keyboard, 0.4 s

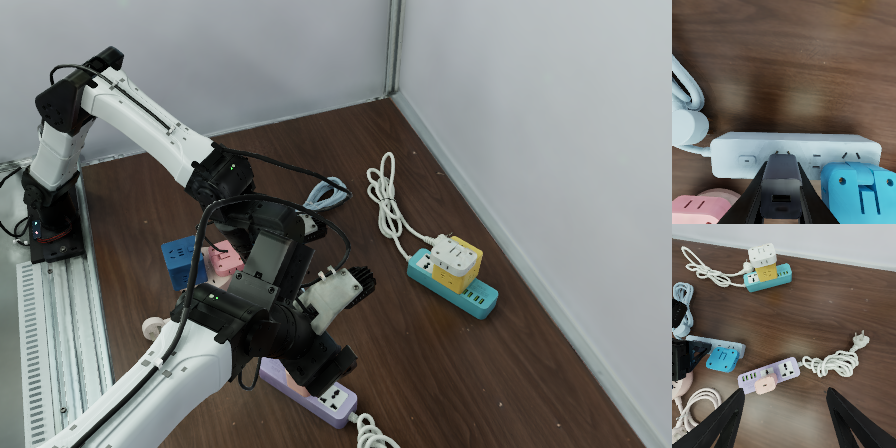R -6 703 453, 46 80 40, 59 6 -80, 81. L -89 848 678, 30 94 16, 46 0 -89, 27. Camera 896, 0 73 69, 100 0 0

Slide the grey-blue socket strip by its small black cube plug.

L> r1 x27
